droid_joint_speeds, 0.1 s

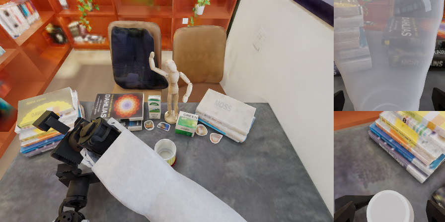R joints -19 -7 53 88 -3 -40 25, 487 256 190, 27 74 -62, 94 -34 0, 72. L joints -22 5 -2 -90 6 -12 -11, 485 258 68, 97 14 -17, 14 -99 -1, 88. Camera 286 -26 606, 60 -3 -80, -3 -100 1

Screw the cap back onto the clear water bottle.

[0.02, -0.04, -0.03, 0.08, -0.03, -0.02, 0.03, 0.17, -0.06, 0.00, -0.01, -0.05, -0.01, -0.01, -0.01, 0.00]
